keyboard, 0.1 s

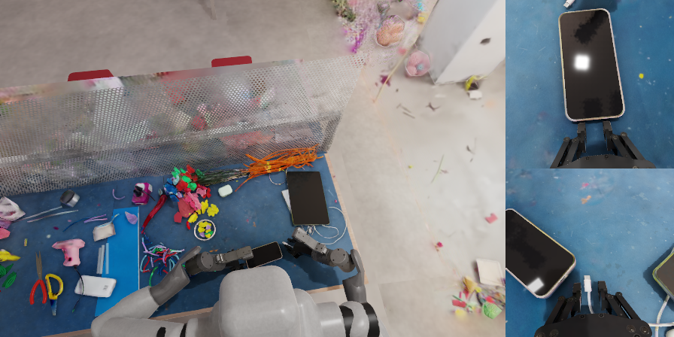R 121 1222 257, -65 66 38, 51 0 86, 22. L -69 1234 190, 53 83 15, 28 0 -96, 23. Camera 1249, -2 90 44, 100 2 0

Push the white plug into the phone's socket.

R> f3 k1 l1 x4 L> x1
